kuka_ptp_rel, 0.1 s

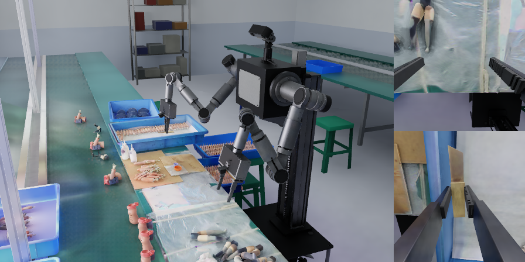R joints 138 -99 -51 -101 -37 128 -54, 391 -426 101, 11 5 -99, 7 -100 -4, 19. L joints -109 -85 106 -133 -10 134 -23, 389 397 125, 28 -2 -96, 0 -100 2, 92. Camera 943 1614 869, -32 -88 -34, -94 34 0

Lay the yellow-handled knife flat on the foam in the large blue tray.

R: PTP_REL {A1 -2.21, A2 -1.23, A3 3.10, A4 -3.81, A5 -2.41, A6 -0.94, A7 -4.26}
R: GRIP(0.0)
